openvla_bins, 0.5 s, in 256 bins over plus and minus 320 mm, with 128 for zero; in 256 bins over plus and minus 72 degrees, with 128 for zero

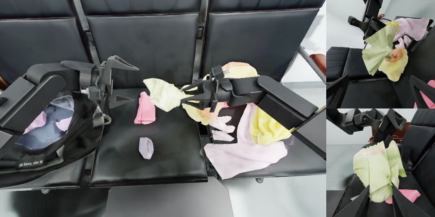R 64 -39 459, -99 7 10, -1 -86 52, 32. L -93 -71 444, 96 11 24, -22 86 46, 98. Base. Camera 647, 0 -51 -86

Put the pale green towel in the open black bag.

128 128 128 128 128 128 0 158 133 129 128 130 129 255 128 128 128
